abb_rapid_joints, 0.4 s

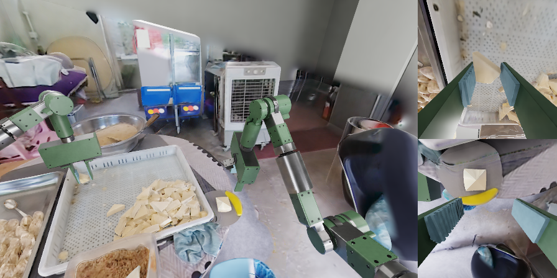R joints 162 -101 -106 -66 17 124 -70, 653 -95 118, 19 9 -98, 97 12 20, 70. L joints -153 -57 140 -82 -66 108 -66, 664 438 102, -2 -5 -100, 47 -88 3, 33. Torso joints 505. Base. Camera 133 -2 582, 86 1 -51, 2 -100 2
T_ROB_R: MoveAbsJ [161.7,-100.7,-106.0,-66.0,16.8,124.3,-70.0], vmax, fine, tool0;
T_ROB_R: g_MoveTo 69.6;
T_ROB_L: MoveAbsJ [-153.0,-56.7,140.1,-82.5,-66.1,108.2,-65.7], vmax, fine, tool0;
T_ROB_L: g_MoveTo 33.3;
Set_torso [505.1];
Set_base [0.0,0.0,0.0];

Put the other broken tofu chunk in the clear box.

T_ROB_R: g_MoveTo 69.9;
T_ROB_L: MoveAbsJ [-153.1,-55.3,136.5,-95.8,-74.8,115.4,-63.5], vmax, fine, tool0;
T_ROB_L: g_MoveTo 30.6;
